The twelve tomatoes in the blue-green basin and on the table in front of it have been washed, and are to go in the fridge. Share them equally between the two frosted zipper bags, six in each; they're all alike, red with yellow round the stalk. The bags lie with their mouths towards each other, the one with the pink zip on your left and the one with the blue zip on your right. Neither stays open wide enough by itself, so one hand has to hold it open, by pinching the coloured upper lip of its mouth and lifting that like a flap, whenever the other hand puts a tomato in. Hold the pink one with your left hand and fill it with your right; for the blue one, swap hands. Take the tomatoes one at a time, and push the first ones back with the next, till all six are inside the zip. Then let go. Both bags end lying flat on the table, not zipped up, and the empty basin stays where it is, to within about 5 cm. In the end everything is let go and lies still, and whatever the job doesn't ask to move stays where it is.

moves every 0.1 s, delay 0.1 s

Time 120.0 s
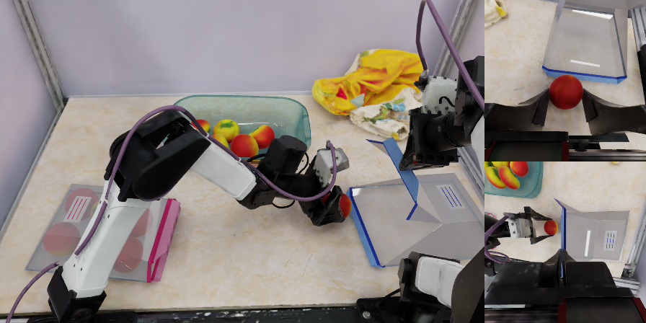C544 R576636387478575562598519510004 L554679397590538518522495403068

R484490496501492506496 L550463497509501481490
R484489496502492507496 L546467496507501484490
R485489497502493507496 L540469495506501487490
R485488498503494507496 L537471494505501488490
R485488500504495507496 L528480491503501492490
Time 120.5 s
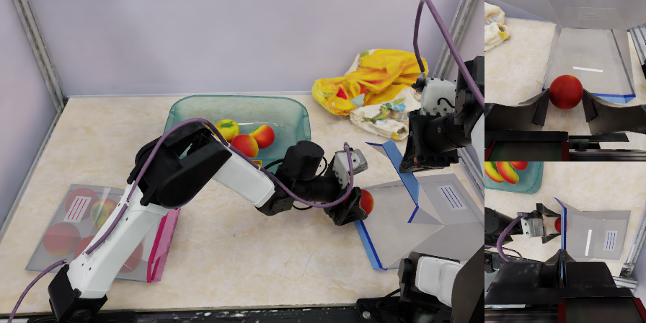C544 R575637386477577559597519513004 L567678399594527519520500402068

R487489502504496507496 L520488489501501494490
R489490504505497506496 L515489490501500495490
R490490505505497506496 L513488490500500495490
R491491506505497505496 L513488491500500495490
R492492506504498504496 L512488491500500495490
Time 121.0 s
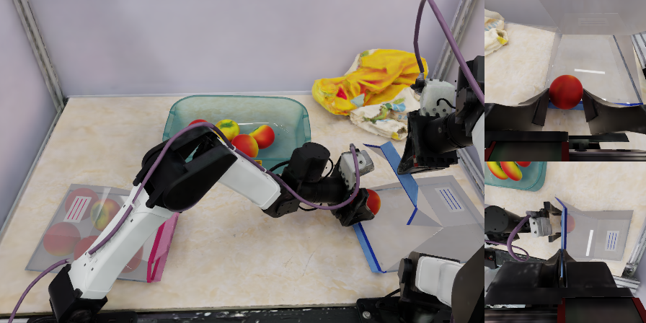C544 R574636384474577558597522514004 L570678399595525519520501402068

R494493506504498503496 L512489490500501496490
R495493506504498502496 L512489490500501496490
R497494506504498501496 L511490490500501496490
R499496506504499500495 L509492491500501497490
R502498505503499498495 L505494493
